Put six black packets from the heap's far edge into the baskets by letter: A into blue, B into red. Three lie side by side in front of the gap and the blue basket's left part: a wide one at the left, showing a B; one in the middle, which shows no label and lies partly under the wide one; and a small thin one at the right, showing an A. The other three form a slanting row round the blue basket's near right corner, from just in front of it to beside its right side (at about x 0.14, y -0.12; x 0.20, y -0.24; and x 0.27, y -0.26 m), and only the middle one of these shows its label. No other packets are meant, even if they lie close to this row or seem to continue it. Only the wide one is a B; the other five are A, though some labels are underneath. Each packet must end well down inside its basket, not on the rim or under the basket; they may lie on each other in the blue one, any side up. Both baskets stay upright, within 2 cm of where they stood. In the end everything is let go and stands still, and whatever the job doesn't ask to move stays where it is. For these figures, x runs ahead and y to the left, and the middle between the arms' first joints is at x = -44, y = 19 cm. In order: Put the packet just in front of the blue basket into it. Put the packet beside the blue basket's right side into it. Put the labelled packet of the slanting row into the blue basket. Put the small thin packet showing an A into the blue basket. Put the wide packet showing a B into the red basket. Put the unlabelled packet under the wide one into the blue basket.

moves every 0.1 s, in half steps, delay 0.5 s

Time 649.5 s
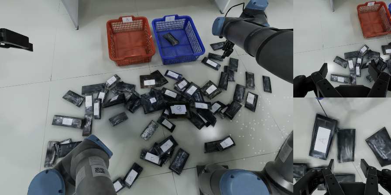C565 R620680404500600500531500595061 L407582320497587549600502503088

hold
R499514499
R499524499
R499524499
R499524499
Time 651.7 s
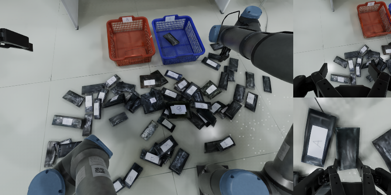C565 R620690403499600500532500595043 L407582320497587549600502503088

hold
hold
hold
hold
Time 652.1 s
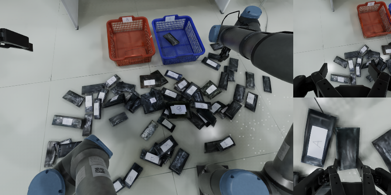C565 R620690403499600500532500595043 L407582320497587549600502503088

R500476500
R500452500
R497408500500512500490
R494380503501526499490
R476366505501536499490
R460370506501538499490
R434386505500536500490
R418396507500538500490
R401410510503536500490
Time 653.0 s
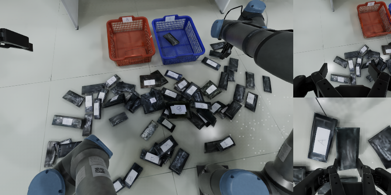C565 R620681403499600499535501594043 L407582320497587549600502503088

R395416510503538500490
R393422510503536500490
R393422510500538500490
R393420510500536500490
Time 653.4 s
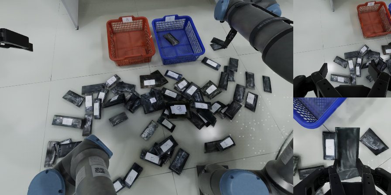C565 R611659404500600499556501583043 L407582320497587549600502503088

R391420509500538500490
R431448505503524500490
R470474502503510500490
R501494499
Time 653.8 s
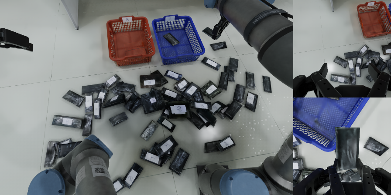C565 R593645406500600500574500568043 L407582320497587549600502503088

R503494500
R503496500
R503496500
hold
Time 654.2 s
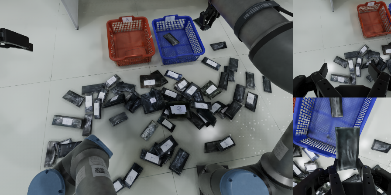C565 R576634407500600500585500552043 L407582320497587549600502503088

hold
hold
hold
R492524506
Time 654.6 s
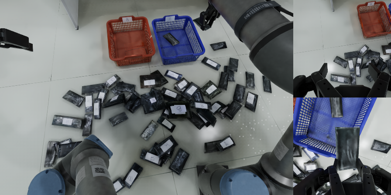C565 R576634407500600500585500553043 L407582320497587549600502503088

R466586517
R437668525
R417730520
R415746504
R428718488
R450652482
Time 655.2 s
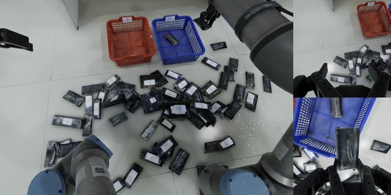C565 R576636408500600501585500553043 L407582320497587549600502503088

R477572489
R493522496
R499504499
R499504499
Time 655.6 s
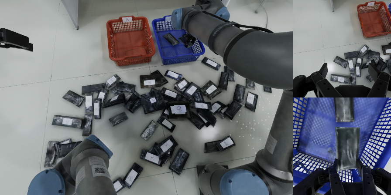C565 R562673410500600501585500553043 L407582320497587549600502503088

R499504499
R499504499
R499504499
hold
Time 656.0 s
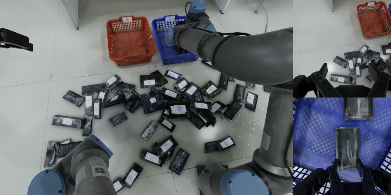C565 R558687409500600501585500553043 L407582320497587549600502503088

hold
R500506500500500500520
R500510500500500500520
R500510500500500500520
R500504500500500500516
R500476500
R500452500
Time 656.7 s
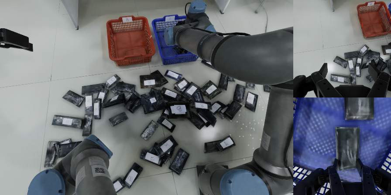C565 R558687408500600500585500553043 L407582320497587549600502503088

R501414501503492503500
R503392503507482504500
R516382498510474507508
R527384493510474507508
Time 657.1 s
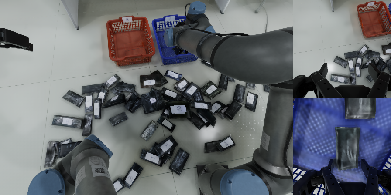C565 R558688408500600500585500553063 L407582320497587549600502503088

R546394484509474508508
R556402479509474508500
R575414475509474508500
R580422472509474508500
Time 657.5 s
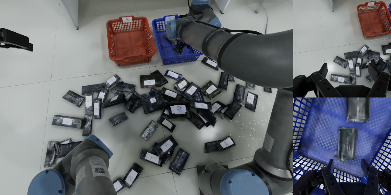C565 R558674408499600502581500558064 L407582320497587549600502503088

R587430468509474508500
R589432466507474510500
R558456478504484507500
R525478491503494503500
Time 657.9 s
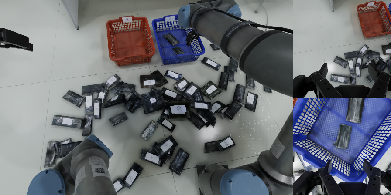C565 R566656405493600507571500571072 L407582320497587549600502503088

R499494501
R500496500
R500496500
R500496500
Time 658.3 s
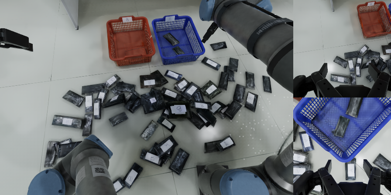C565 R581645400486599509558500581072 L407582320497587549600502503088

R501496501
hold
hold
hold
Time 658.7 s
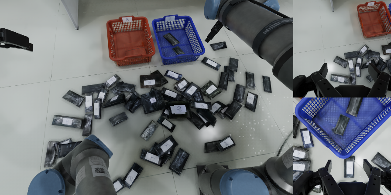C565 R583643399486598510557500582072 L407582320497587549600502503088

hold
R511522500
R544582495
R582654482
R606700463
R600690452
R571638455
R534568474
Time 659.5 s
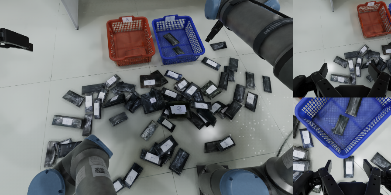C565 R584645399486598511557499582072 L407582320497587549600502503088

R508522491
R500506497
R500506497
R500504497
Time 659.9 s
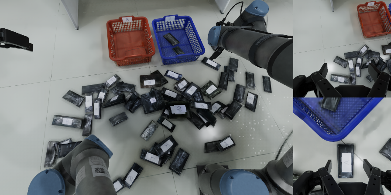C565 R601675394486598511558499582072 L407582320497587549600502503088

R500504497
R500504497
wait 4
R499512501
R497524503
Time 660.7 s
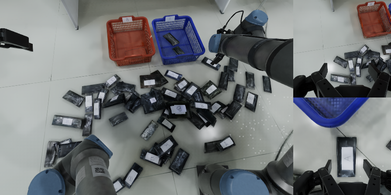C565 R604681392486598510557500582072 L407582320497587549600502503088

R496532504
R493532504
R494520503
R494518503
R497518503
R497518503
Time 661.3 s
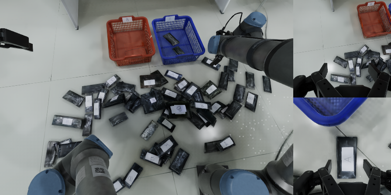C565 R604683392486598510557500582072 L407582320497587549600502503088

R499510501
R499502501500502500460
R499502501500502500460
R499500501500502500460
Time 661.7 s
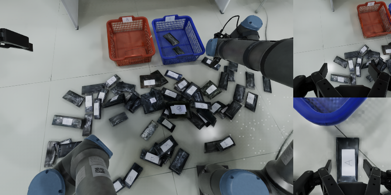C565 R603688392486598510557500582072 L407582320497587549600502503088

R499500501500500500460
R499500501500500500460
R499500501500500500460
R500500500500500500460
